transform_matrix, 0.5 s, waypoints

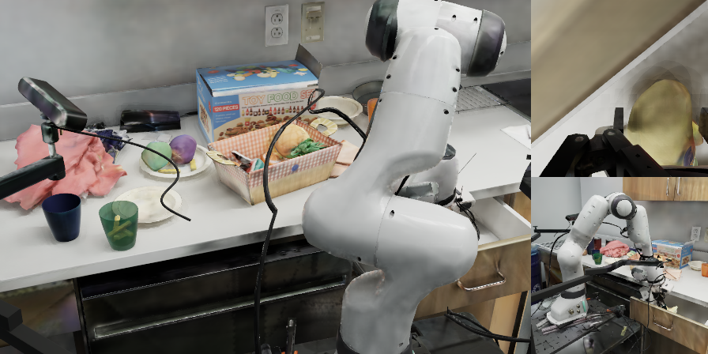R 393 -306 67, 19 -14 -97, 61 79 0, 64. Camera -766 389 1016, 84 -23 -49, -26 -97 0
matrix: -0.766 0.614 0.189 0.393 0.597 0.789 -0.142 -0.306 -0.236 0.004 -0.972 0.067; gripper: 0.064

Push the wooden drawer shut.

matrix: -0.797 0.586 0.146 0.381 0.576 0.811 -0.105 -0.303 -0.180 0.001 -0.984 0.098
